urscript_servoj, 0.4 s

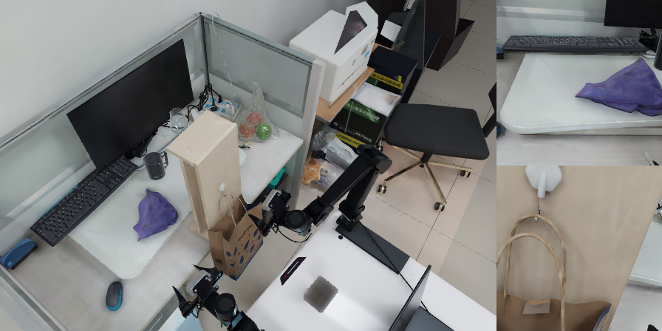R joints 77 81 44 10 68 18, 234 -21 241, 97 13 -20, 15 -98 10, 87. L joints 1 0 2 -4 -1 -2, 244 309 196, 100 3 -6, 4 -100 3, 88. Camera -175 509 1330, 40 -46 -79, -75 -67 1
servoj([1.3379, 1.4221, 0.7750, 0.1756, 1.1814, 0.3116]) # right
rq_move(2) # right
servoj([0.0245, -0.0063, 0.0364, -0.0665, -0.0189, -0.0294]) # left
rq_move(0) # left

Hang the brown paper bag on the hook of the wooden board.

halt
